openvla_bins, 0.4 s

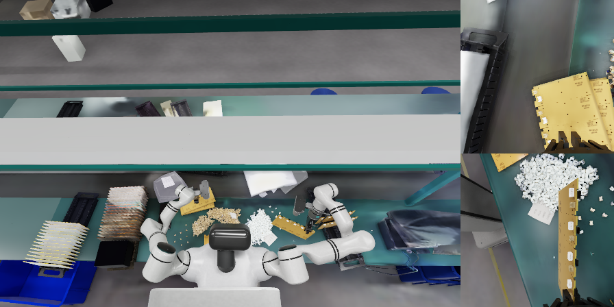R 388 383 1152, -3 71 70, 33 -65 68, 6. L -196 258 1371, 7 23 97, 13 96 -24, 13. Camera 1346, -3 -55 -83

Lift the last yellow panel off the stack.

207 125 127 144 118 77 0 109 124 139 106 98 94 49
